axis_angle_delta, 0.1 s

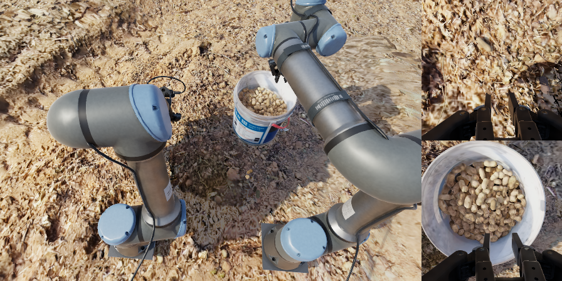R 552 -229 357, 0 0 -100, 18 -98 0, 30. L 518 227 72, 32 -5 -95, -2 -100 5, 24. Camera -125 2 1017, 50 2 -86, 7 -100 2

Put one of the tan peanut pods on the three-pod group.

right position: -3.0 -2.6 4.0; rotation: 0.25 -0.96 -0.12 0.3
left position: 0.8 -6.0 -0.7; rotation: 0.13 0.95 0.27 12.5; gripper: 2.4
